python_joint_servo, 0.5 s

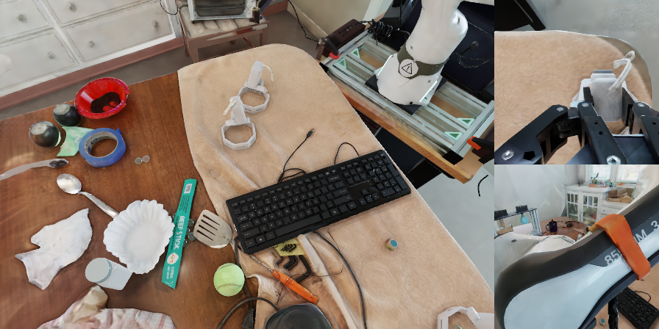R joints 31 44 10 -79 9 103 55, 461 458 115, -42 2 -91, 31 94 -12, 28. Camera 772 128 638, -32 -34 -88, -74 67 1
arm.servo_j([0.549, 0.774, 0.174, -1.375, 0.154, 1.806, 0.968])
arm.gripper.move(0.028)

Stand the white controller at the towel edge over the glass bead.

arm.servo_j([0.562, 0.806, 0.177, -1.342, 0.151, 1.793, 0.971])
arm.gripper.move(0.000)
